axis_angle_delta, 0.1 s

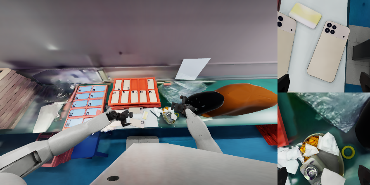R 411 -297 240, 46 -12 -88, -26 -96 0, 89. L 318 143 157, 4 -59 -81, -99 -13 5, 89. Base. Head 0 60. Camera 161 58 928, 51 0 -86, 0 -100 0

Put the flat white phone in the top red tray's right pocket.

right rotation: -0.99 0.17 0.00 0.1
left position: -0.6 -1.6 -0.7; rotation: -0.09 -0.09 -0.99 8.1
base: 0.0 0.0 0.0
